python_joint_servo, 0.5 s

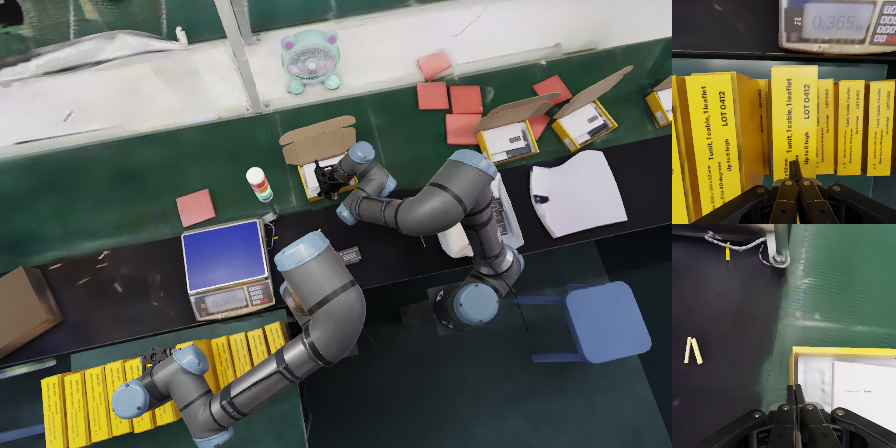R joints -53 -129 -109 -16 115 -57, 517 150 56, -7 49 -87, 99 13 0, 4. L joints 22 -83 -117 -70 90 109, -29 657 282, 0 0 -100, 4 -100 0, 0. Camera 30 210 1485, 24 -6 -97, -21 -98 1
right.servo_j([-0.917, -2.252, -1.907, -0.281, 2.014, -0.996])
right.gripper.move(0.004)
left.servo_j([0.380, -1.453, -2.047, -1.215, 1.571, 1.907])
left.gripper.move(0.000)

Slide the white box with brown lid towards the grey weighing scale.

right.servo_j([-0.881, -2.299, -1.801, -0.331, 2.016, -0.985])
right.gripper.move(0.000)
